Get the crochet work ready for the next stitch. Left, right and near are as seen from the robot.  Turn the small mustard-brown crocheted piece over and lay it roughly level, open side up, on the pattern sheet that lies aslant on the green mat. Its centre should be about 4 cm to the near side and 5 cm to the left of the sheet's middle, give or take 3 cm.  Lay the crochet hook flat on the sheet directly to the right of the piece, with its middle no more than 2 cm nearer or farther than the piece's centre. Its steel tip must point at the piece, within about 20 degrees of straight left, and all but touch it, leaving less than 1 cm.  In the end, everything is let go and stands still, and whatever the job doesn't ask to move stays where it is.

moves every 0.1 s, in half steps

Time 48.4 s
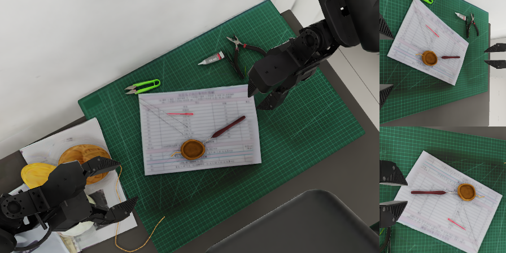C576 R540695312475596485446500584027e600561298 L470690266556577531548500413073e410628167

hold
hold
hold
hold
hold
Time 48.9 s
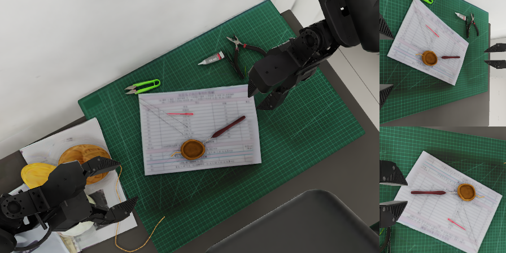C576 R540695312475596484446500584027e600561298 L470690266556577531548500413073e410628167

done
